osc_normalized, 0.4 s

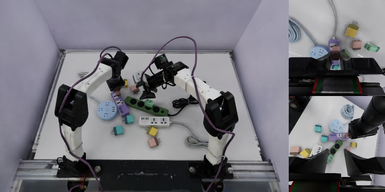R 327 28 173, -14 83 -54, 92 31 24, 55. L 401 157 92, 35 19 -92, 48 -88 0, 26. Camera -162 -4 934, 52 1 -85, 1 -100 -1

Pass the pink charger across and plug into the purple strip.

[0.000, 0.000, 0.000, 0.000, 0.000, 0.000, -0.26, -0.001, 0.000, -0.014, 0.000, 0.000, 0.000, 1.00]
